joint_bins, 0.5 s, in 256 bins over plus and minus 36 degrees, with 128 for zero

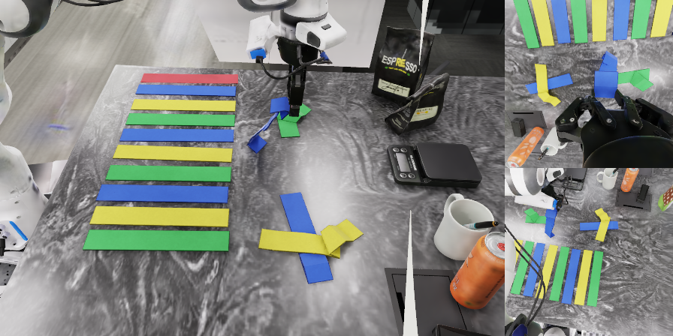R joints -2 22 0 -79 -1 101 10, 675 -20 161, 0 -1 -100, 22 98 -1, 50. Camera 472 -766 711, 11 71 -70, 99 -14 1

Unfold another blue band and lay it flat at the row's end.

125 168 126 165 129 130 135 30
